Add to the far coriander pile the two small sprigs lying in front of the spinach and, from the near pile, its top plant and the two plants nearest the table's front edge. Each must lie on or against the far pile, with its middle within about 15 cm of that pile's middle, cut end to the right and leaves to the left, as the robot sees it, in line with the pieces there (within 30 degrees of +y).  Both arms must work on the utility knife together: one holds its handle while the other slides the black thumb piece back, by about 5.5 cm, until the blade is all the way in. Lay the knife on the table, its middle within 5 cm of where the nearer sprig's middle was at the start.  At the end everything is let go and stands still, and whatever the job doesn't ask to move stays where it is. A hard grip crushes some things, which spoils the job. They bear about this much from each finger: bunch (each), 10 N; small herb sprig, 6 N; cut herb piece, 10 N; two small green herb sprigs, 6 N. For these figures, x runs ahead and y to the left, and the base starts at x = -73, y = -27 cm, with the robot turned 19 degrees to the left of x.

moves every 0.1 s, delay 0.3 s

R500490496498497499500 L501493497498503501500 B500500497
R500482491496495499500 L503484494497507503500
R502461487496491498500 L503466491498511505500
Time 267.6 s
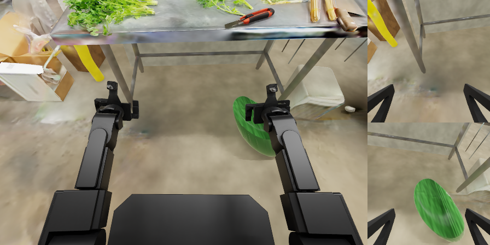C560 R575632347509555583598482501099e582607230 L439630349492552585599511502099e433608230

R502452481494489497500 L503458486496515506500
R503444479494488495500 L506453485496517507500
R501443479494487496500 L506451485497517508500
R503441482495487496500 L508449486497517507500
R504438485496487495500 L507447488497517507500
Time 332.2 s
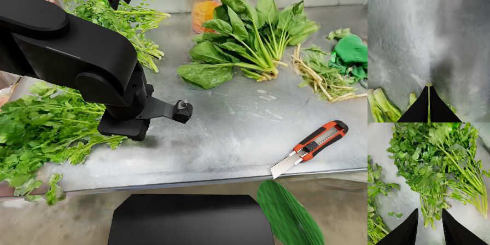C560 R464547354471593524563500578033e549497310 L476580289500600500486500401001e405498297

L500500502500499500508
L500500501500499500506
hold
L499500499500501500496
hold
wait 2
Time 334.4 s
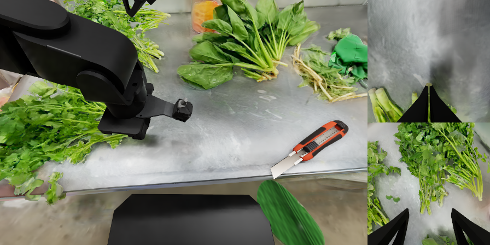C560 R477546346460588526555501583059e570499309 L476580289500600500486500401001e405498297

R531506489502497504500 L501495500
R526503487502496504500 L501493500501499501500
R527503483503494506500 L501491500
R537506481503494507500 L502490499
R531507490502497504500e536520484 L502492498
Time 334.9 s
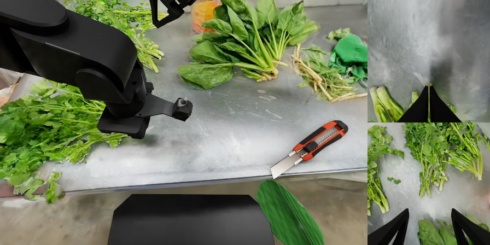C560 R489547339451583525547501588059e589505305 L476579290499600500487500401001e405497297

R527506488502497503500e532520484 L503491498500501501500e506489500
R527505482502494505500 L503488498e507485500
R538506481503494506500 L503486499502502502500
R532506492502498504500 L502492497
R528507489500497502500 L503492495500503502500
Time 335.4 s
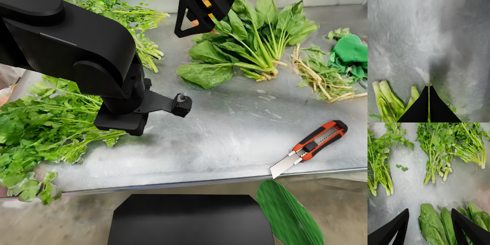C560 R500547331441577523537501593059e603510298 L475577290497600500489500401001e406495296

R528506484501493503500 L502488496500502502500
R537508483500494504500 L503485498501502502500
R531508492e526514475 L504489498e509483498
R527508490500497502500e522514477 L506488497501502501500e510482498
R528508483500492504500 L502486497500502503500
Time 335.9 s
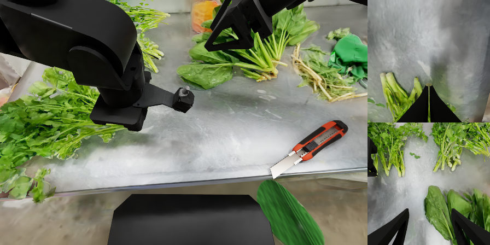C560 R512548323433572518525500597059e617514288 L475573290494600501488500401001e407491296

R540511486500495503500 L502487497
R532508495 L503490499501501501500
R528508494500499501500 L503488500e508483496
R531508489500494503500 L504485498501502501500e509479494
R541512490499496502500 L502483501502502502500
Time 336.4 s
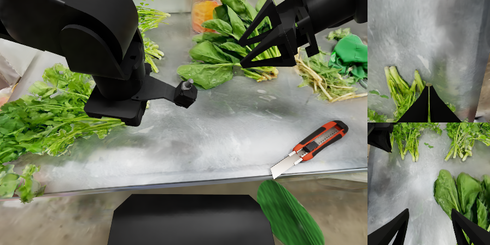C560 R526551315427568509513501599059e629518274 L475568289490600500488499401001e409484294

R533511500 L502491498
R530509497500500501500 L503490499500500501500
R533509489501495503500 L503486499e507483494
R542513490500496502500 L504483502502501501500e508479491
R533511498 L502487503
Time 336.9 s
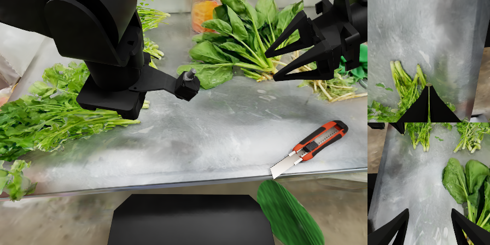C560 R539553308423564500502502600059e636518262 L475563289488599501487500401001e411478292

R530510498500500501500e508507481 L502490501500500502500
R533510489501495502500e508508480 L502488501
R541515490499496502500 L504484504502500501500
R531510497 L504488503e508483492
R529512497501497497500 L505486502e509481490
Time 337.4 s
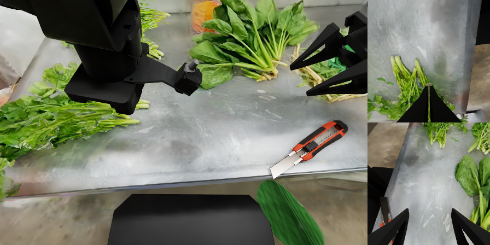C560 R551555300420559490488500599059e640520254 L475558288486599501487499401001e412472289

R533514489502490496500 L502483503501500503500
R531514494500494496500 L503484504
R527514497500495495500 L504486503
R525513494501492495500 L504486502501500501500
R521513496501494496500 L504486503e507485490
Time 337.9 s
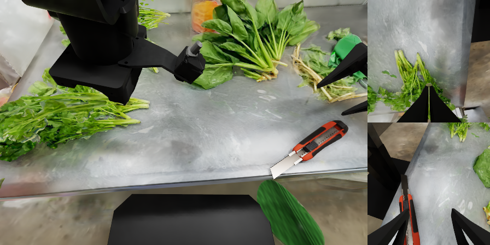C560 R564559294422559478472499596059e641520249 L475552289483599502487499401001e414466285

R517499496502495497500 L506487503e508484490
R514504493502495496500 L503489503
R510509490500494496500 L502493501
R509506492500495497500 L503494501500500501500
R508503494501496498500 L503492502
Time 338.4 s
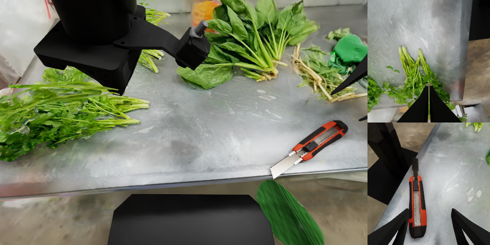C560 R574563292429564471460498592059e641513249 L475547289482598503486500401001e415461281

R507505494501496498500 L504492502
R508506493501496497500 L504492502e507490493
R506505494501497498500 L503493501e507490493
R504503496 L502495502
R504503498e500494497 L503498501
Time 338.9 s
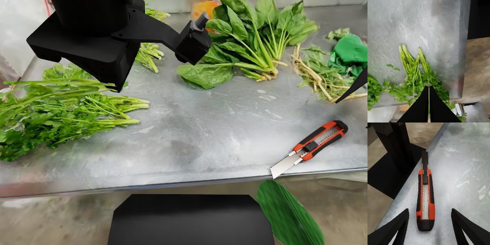C560 R577565290433565465453499588059e641510250 L475545289481598502486499401001e416460280

R504502498e500494497 L503498501
R505501498 L503498501
R503502498 L503498501
R502503499 L502499501
R501503499 L502499500
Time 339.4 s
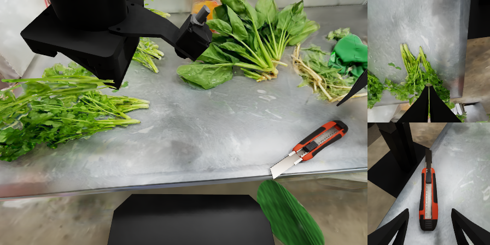C560 R578566289434566464451499587059e640509250 L475544289481598503486500401001e416458278

R501502499
hold
hold
hold
hold
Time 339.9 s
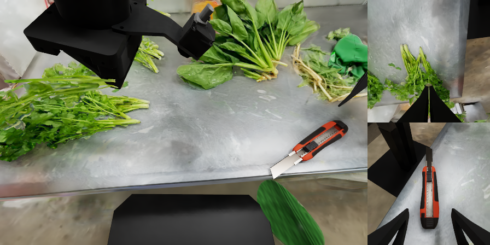C560 R578566289435567464451499587059e641509249 L475544289481598502486500401001e417458279

hold
hold
hold
hold
hold
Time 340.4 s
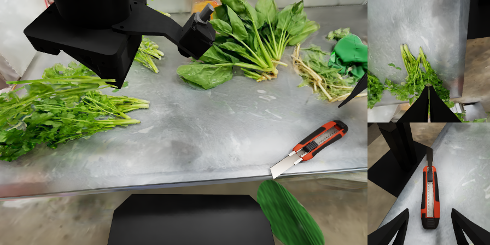C560 R578566288435567464451499587059e641509249 L475544289481598503486500401001e417458278

hold
hold
hold
hold
hold
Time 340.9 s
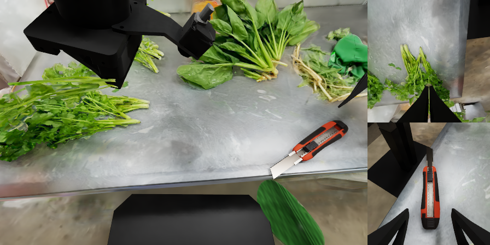C560 R578566288435567464451499587059e641509249 L475544289481598502486500401001e417458278

hold
hold
hold
hold
hold
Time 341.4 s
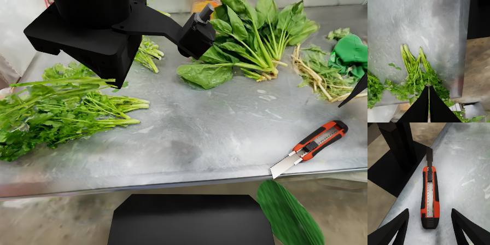C560 R578566288435567464451499587059e641509249 L475544289481598502486500401001e417458278

hold
hold
hold
hold
hold
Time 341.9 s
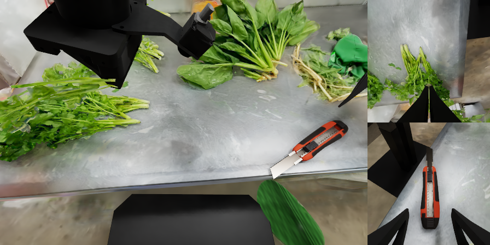C560 R578566288435567464451499587059e641509249 L475544289481598502486500401001e417458278

hold
hold
hold
hold
hold
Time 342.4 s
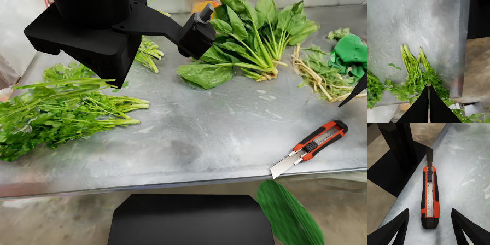C560 R578566288435567464451499587059e641509249 L475544289481598502486500401001e417457278

hold
hold
hold
hold
hold
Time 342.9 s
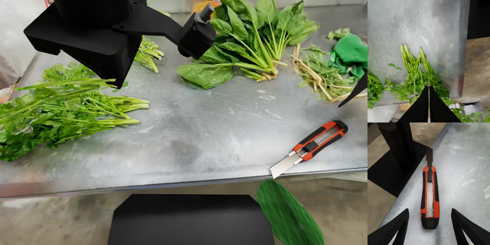C560 R578566288435567464451499587059e641509249 L475544289481598502486500401001e417458279

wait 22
R499506500 L501500512501503501500
R498511500 L503499524501507501500
R498513498 L506500537501508500500
R498513496 L507503540500508500500
R497511496e497494506 L507502541500508500500
R497510497e496492507 L508500541501509500500
R498505498 L507501542501508500500e515507515
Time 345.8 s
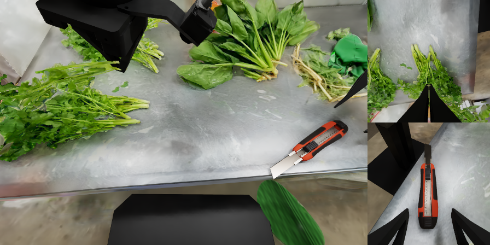C560 R578568289435568466451498587059e641509249 L476543298480598506474500403001e419459281

R497506499 L507502541500508500500e518506514
R497505498 L503502529501504501500
R497506498 L502504529501503500500
R497507498e496494508 L502505533500508501500
R498509497e496493509 L506505540500509500500
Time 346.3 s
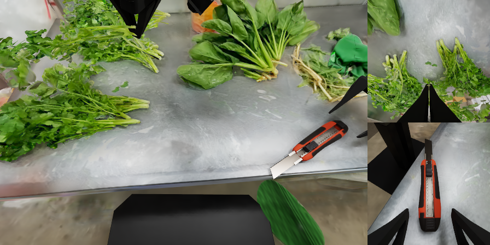C560 R578572289434567466452498588059e640507250 L480541316480597511457501410001e425462288

R497502499 L506503528500505499500e515507511
R495502501 L505502528500504499500e515506510
R496504500 L501500535502508503500
R496505499 L505501542501507501500
R497504499 L505506528500504499500
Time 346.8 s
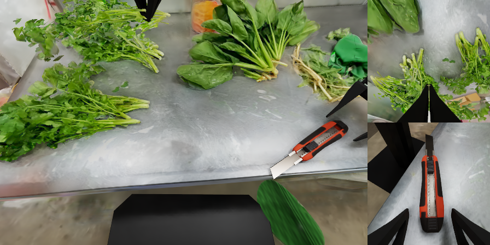C560 R579575288435567466452499588059e640506251 L482542329482597513445501417001e431467294

R497505499e496496508 L506507527500504498500
R497507499e496497509 L503506533501510500500
R498504500 L507509536500508499500
R497501502 L508518528498505498500e513528518
R497501502 L505522524499503498500
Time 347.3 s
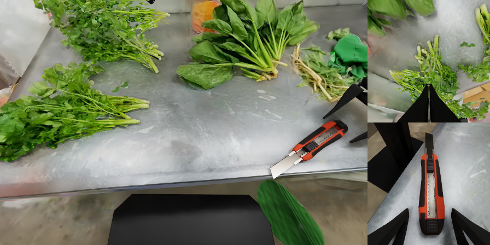C560 R578577288434567465452499588059e639505252 L483541344480596519432500427001e437473299

R497500502499499500472 L505527512498501497500
R497500502499499500472 L506530503498501498500
R497501502499500500484 L501539500497501499500
R498501501 L500543497495500499500e498522509
R498500501 L498535498497500499500e500514505
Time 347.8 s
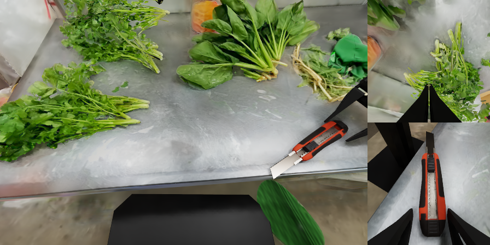C560 R578577288434567465452499588048e639505252 L485547356483596521426502432001e443480305

L495529496
R499500501500500500506 L497528495
L496531494497501501500
L496529495496501500500e501509503
L496526496e502504502
